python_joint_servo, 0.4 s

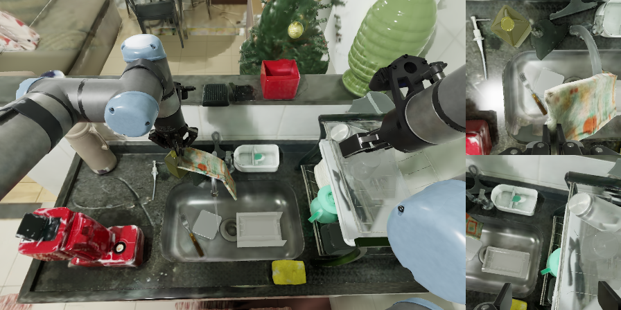R joints -71 -56 -113 -81 83 8, 369 -313 505, 34 -1 -94, 17 -98 7, 84. L joints -92 -95 -103 -76 86 -2, 489 103 332, -6 -6 -100, 0 -100 6, 9. Camera 91 -33 906, 55 -2 -83, -2 -100 1
right.servo_j([-1.233, -0.986, -1.980, -1.415, 1.455, 0.133])
right.gripper.move(0.084)
left.servo_j([-1.607, -1.654, -1.795, -1.320, 1.508, -0.035])
left.gripper.move(0.009)

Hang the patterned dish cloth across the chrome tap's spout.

left.servo_j([-1.447, -1.736, -2.023, -1.033, 1.411, 0.132])
left.gripper.move(0.000)
